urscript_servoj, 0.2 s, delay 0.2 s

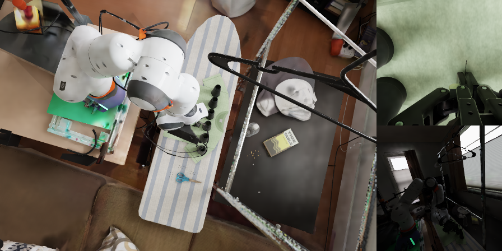R joints 3 47 -9 -144 -33 193 -55, 369 2 147, 0 0 -100, -99 10 0, 3. Camera 435 -202 1425, -5 15 -99, 95 30 0
servoj([0.0582, 0.8128, -0.1543, -2.5165, -0.5825, 3.3679, -0.9617])
rq_move(245)

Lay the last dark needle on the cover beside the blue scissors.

servoj([-0.0103, 0.6989, -0.1274, -2.5772, -0.6044, 3.3087, -0.9488])
rq_move(255)
